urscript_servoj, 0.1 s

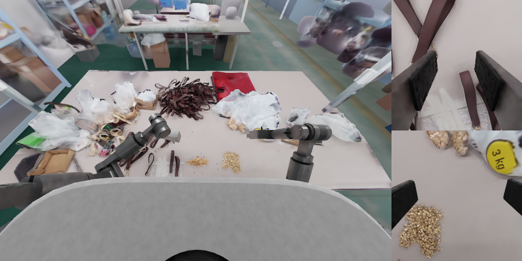R joints 117 -79 -85 -112 13 110 0, 481 -376 202, 50 1 -86, 1 -100 -1, 94. L joints -111 -94 143 -96 -7 102 -41, 495 165 105, 20 -5 -98, -25 -97 0, 39. Torso joints 414. Base. Head 0 55. Camera 64 3 846, 58 -1 -82, 1 -100 1
servoj([2.0499, -1.3770, -1.4854, -1.9535, 0.2195, 1.9160, -0.0037]) # right
rq_move(1) # right
servoj([-1.9387, -1.6450, 2.5045, -1.6748, -0.1198, 1.7886, -0.7180]) # left
rq_move(150) # left
set_torso([0.414])
set_base([0.000, 0.000, 0.0000])
set_head([0.0002, 0.9588])

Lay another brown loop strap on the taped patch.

servoj([-1.9420, -1.6445, 2.5093, -1.6671, -0.1317, 1.7799, -0.7062]) # left
rq_move(151) # left
set_base([0.000, 0.000, 0.0001])
